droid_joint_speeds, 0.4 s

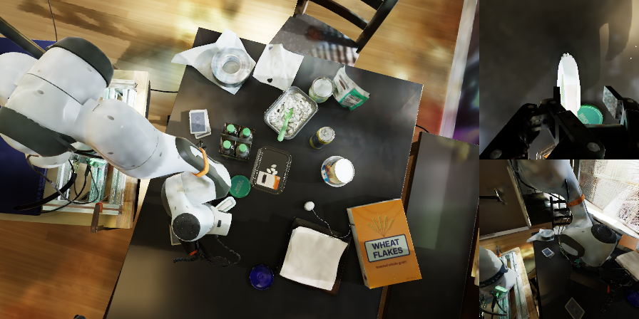R joints 8 22 -32 -141 49 155 -102, 421 -212 93, 10 9 -99, -60 80 2, 56. Camera 511 -173 1207, -1 13 -99, 100 8 0

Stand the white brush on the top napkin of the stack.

[-0.01, 0.00, 0.01, 0.00, 0.00, 0.00, 0.00, 0.36]
